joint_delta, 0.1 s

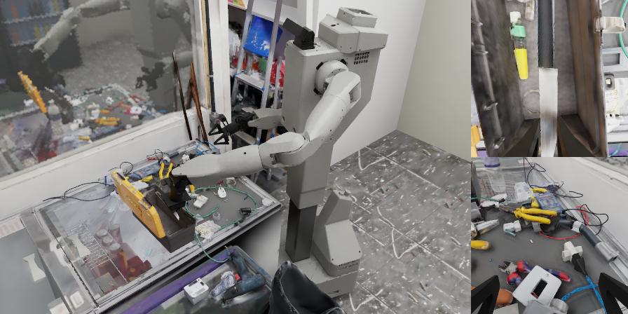R joints 30 -3 -2 126 -3 -26 1, 451 -239 148, 94 1 -34, 1 -100 0, 89. L joints 76 37 -92 -54 21 23 62, 776 261 159, 12 -25 -96, -97 -23 -6, 16. Camera 976 1559 1307, -28 -78 -56, -94 34 0

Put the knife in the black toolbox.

R502500499498499503501499 L491487513524483486495484
